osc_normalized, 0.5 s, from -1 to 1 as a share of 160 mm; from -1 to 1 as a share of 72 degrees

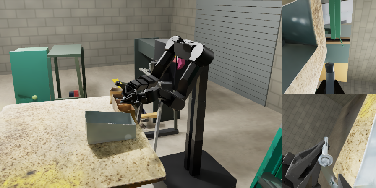R 546 190 242, 52 85 -2, 41 -27 -87, 29. L 588 277 240, 92 -34 -20, 18 -7 98, 8. Camera 988 1687 817, -32 -88 -34, -94 34 0

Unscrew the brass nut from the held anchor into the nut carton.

[0.069, 0.125, -0.001, 0.041, 0.044, 0.003, 0.38, -0.001, 0.003, -0.001, -0.001, -0.003, 0.002, 1.00]
